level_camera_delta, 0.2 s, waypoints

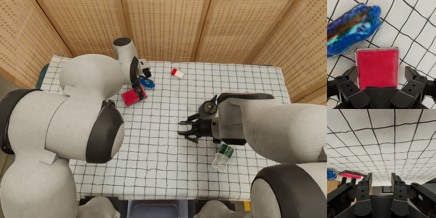R 96 787 226, -79 59 15, -20 -1 -98, 36. L -127 846 438, 6 99 -15, 46 -16 -87, 85. Camera 874, 1 93 38, 100 -1 0

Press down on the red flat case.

R500500500500500500501 L507508495504499500501
